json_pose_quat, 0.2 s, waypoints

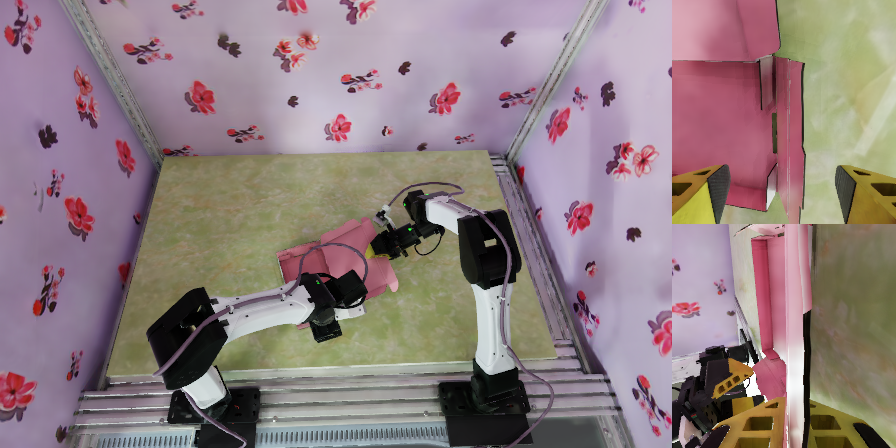R 347 -67 77, -27 87 -40, 13 -38 -91, 2. L 186 55 63, 24 -3 -97, -94 -27 -22, 59. Camera -150 43 986, 55 -2 -84, -3 -100 1
{"right": {"position": [0.347, -0.067, 0.077], "rotation": [0.540, -0.828, -0.129, 0.079], "gripper": 0.002}, "left": {"position": [0.186, 0.055, 0.063], "rotation": [0.061, -0.790, 0.601, -0.106], "gripper": 0.059}}

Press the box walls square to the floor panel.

{"right": {"rotation": [0.540, -0.828, -0.129, 0.078], "gripper": 0.000}, "left": {"position": [0.187, 0.063, 0.046], "rotation": [0.071, -0.792, 0.597, -0.105], "gripper": 0.060}}
